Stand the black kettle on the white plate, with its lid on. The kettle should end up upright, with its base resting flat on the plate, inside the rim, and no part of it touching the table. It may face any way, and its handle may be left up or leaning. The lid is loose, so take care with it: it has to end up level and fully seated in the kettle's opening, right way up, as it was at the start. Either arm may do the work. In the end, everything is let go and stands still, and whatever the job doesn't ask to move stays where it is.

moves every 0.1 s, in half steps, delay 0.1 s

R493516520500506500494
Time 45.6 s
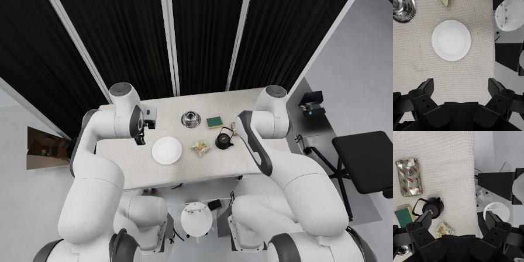C560 R569717362500600498498498400085e569631245 L445713364502600503503503400085e445632243

R485530541502512499494
R478548562502518499484
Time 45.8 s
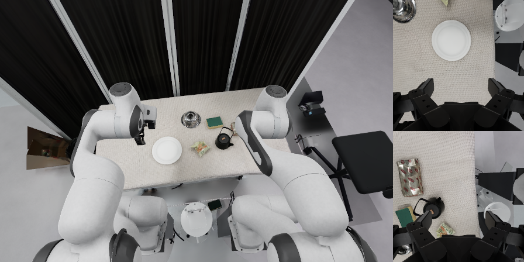C560 R569717363500600500497500400079e569631246 L445713364502600503503503400085e445632243

R472566574497522499489
R468576579496524500491
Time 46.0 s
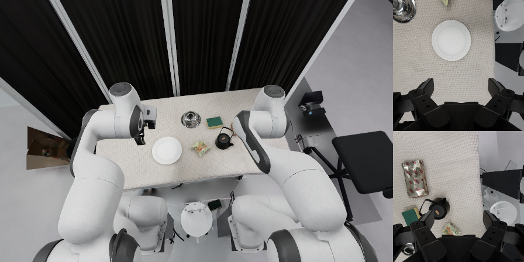C560 R568720368501600503492503400068e569629250 L445713364502600503503503400085e445632243

R468578584495524503489
R469576585495526503489
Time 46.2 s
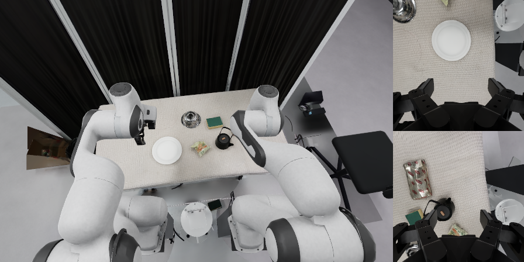C560 R566726373502600503487503401067e569627257 L445713364502600503503503400085e445632243

R471574584495526503491
R472574583497526502490
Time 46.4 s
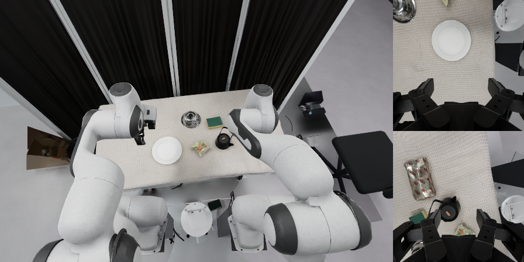C560 R564730379502600503481503402057e568625265 L445713364502600503503503400085e445632243

R471576582497526502490
R472578579497526502490
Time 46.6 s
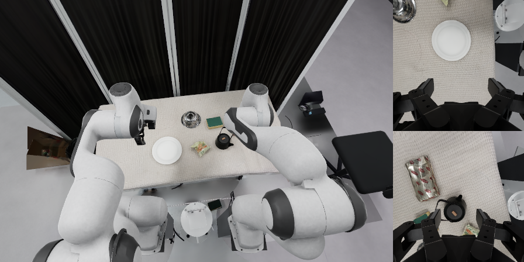C560 R562735384502600503475504403047e568624273 L445713364502600503503503400085e445632243

R475582575497524502491
R478586573498524501491
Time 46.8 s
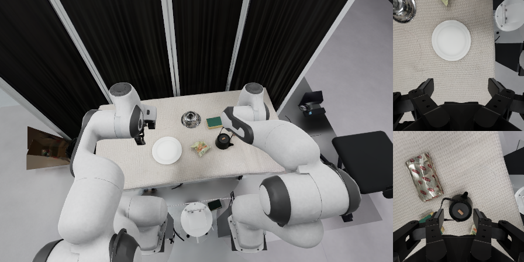C560 R560740389501600504469504405045e567623281 L445713364502600503503503400085e445632243

R480586569498524501493
R489568553497518499500
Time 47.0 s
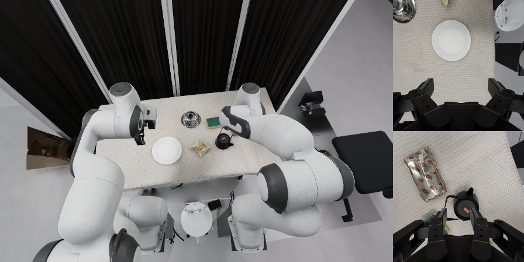C560 R558746394500600504464504407038e567624289 L445713364502600503503503400085e445632243

R493564543498514497500
R496558537498514497500
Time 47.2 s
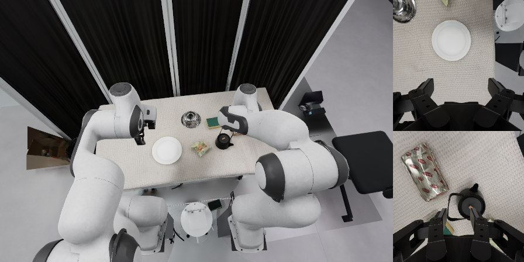C560 R557750397500600504460503408038e567625295 L445713364502600503503503400085e445632243

R496554533501512497500
R497550527499512498500
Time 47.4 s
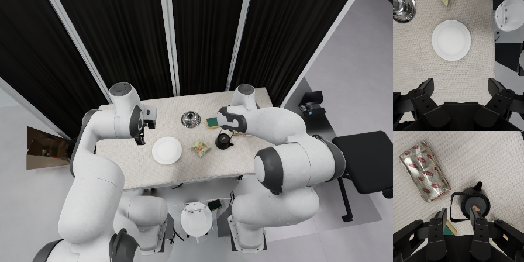C560 R557753398501600504457504410038e567625299 L445713364502600503503503400085e445632243

R498542524499510498500
R499538519498508497500
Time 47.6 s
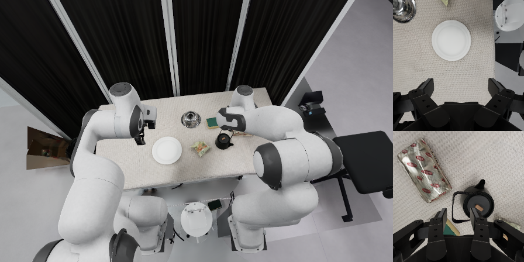C560 R557756400501600504455504411038e568626302 L445713364502600503503503400085e445632243

R500534516498506497500
R501534513499506498500
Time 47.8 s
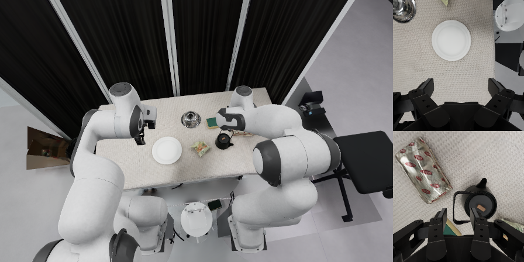C560 R556758400501600504453504412038e568627303 L445713364502600503503503400085e445632243

R500532512
R502534511501506497500
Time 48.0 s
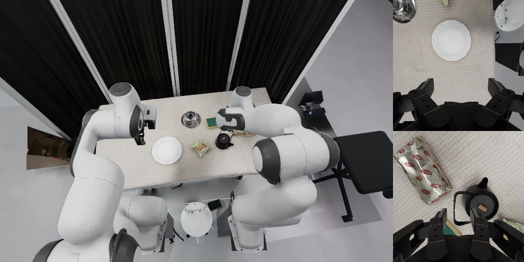C560 R556759401501600504452504412038e568627305 L445713364502600503503503400085e445632243

R502532511501506497500
R502526508
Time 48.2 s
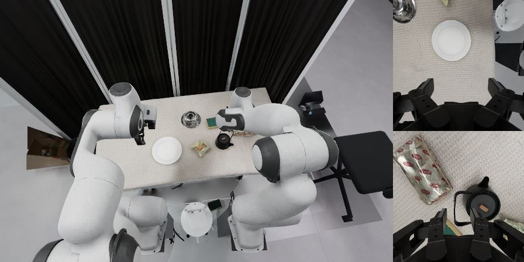C560 R556760401501600505451505413038e568627306 L445713364502600503503503400085e445632243

R501522506
R503516505
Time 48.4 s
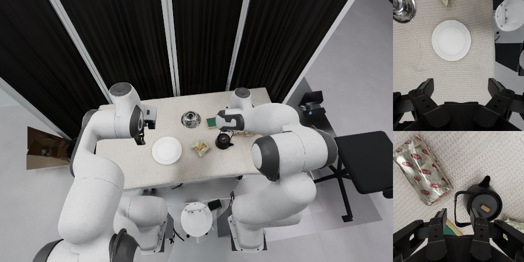C560 R556761401501600505451505413038e568628307 L445713364502600503503503400085e445632243

R503514505
R503514505
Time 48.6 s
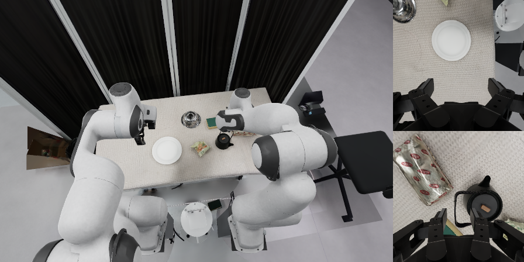C560 R556761401501600505451505413038e568628307 L445713364502600503503503400085e445632243

R503514505
R503512505
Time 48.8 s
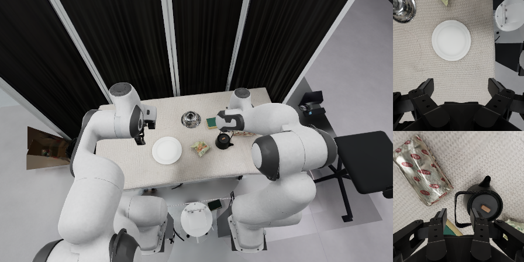C560 R556762401502600505450505413038e568628307 L445713364502600503503503400085e445632243

R501510506
R500506504
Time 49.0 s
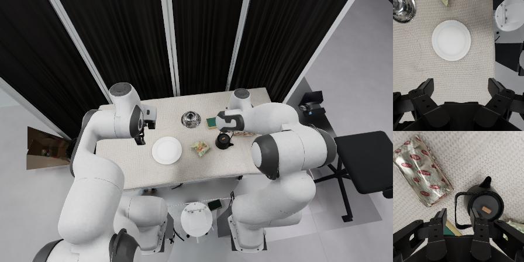C560 R557763402502600504450505413038e568628308 L445713364502600503503503400085e445632243

hold
hold
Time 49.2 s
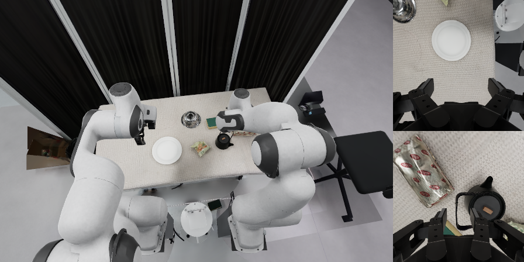C560 R557764402502600504450505413038e568629309 L445713364502600503503503400085e445632243

hold
R499496498
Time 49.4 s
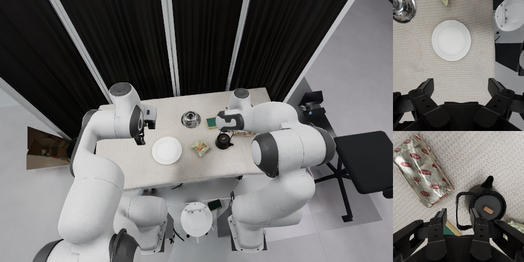C560 R556763403502600505450505413038e568629309 L445713364502600503503503400085e445632243

R501496497
R501496497
R501496497
R501496497
R501496497
R501496497
R501496497
R501496497
R501496497
R501496497
R501498497
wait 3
R501500497
R498518504508500493500
R494536513516500488500
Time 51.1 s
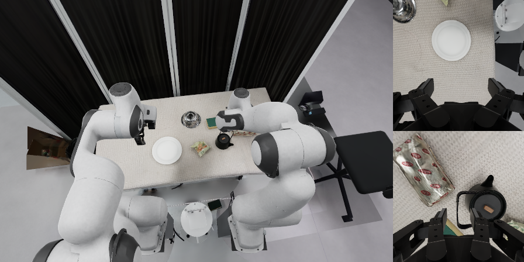C560 R557763403503600505450506413038e568629309 L445713364502600503503503400085e445632243

R492550514516500491492
R489564509510500497492
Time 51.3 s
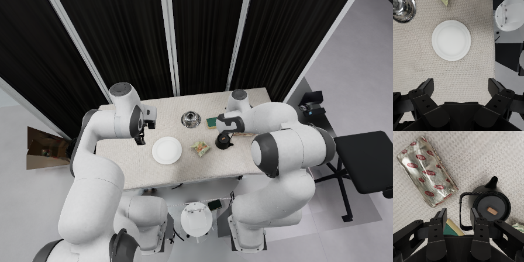C560 R557764404508599510451513414037e568629310 L445713364502600503503503400085e445632243

R492556507504498502494
R497542511
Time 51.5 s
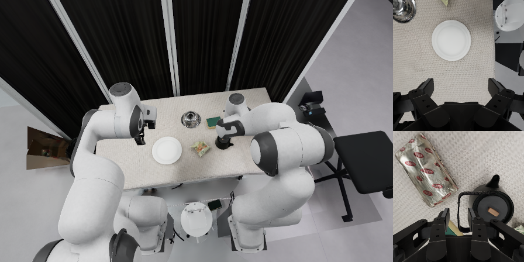C560 R556768403508599512451514414030e568629311 L445713364502600503503503400085e445632243

R498528513
R498518513
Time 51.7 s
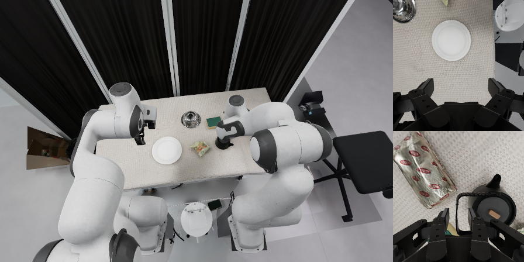C560 R556770403507599511451514414031e568630313 L445713364502600503503503400085e445632243

R498514513
R498514513
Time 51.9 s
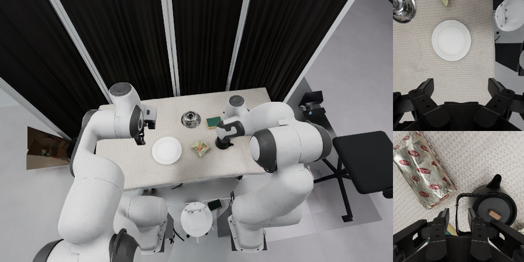C560 R556770403507599512450514414031e568630313 L445713364502600503503503400085e445632243

R497514511
R498512508
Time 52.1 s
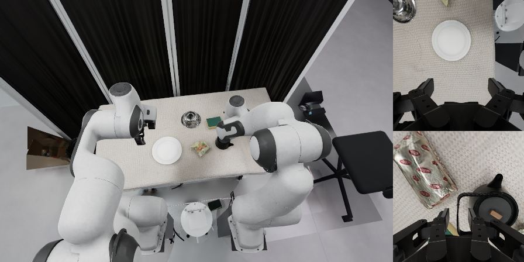C560 R556770404507599512450514414031e568630314 L445713364502600503503503400085e445632243

R498508508
R500504507
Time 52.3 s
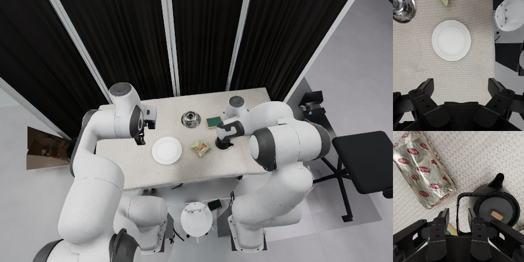C560 R556771404507599512451514414031e568631315 L445713364502600503503503400085e445632243

R500500504500500500469
R501498502500500500469
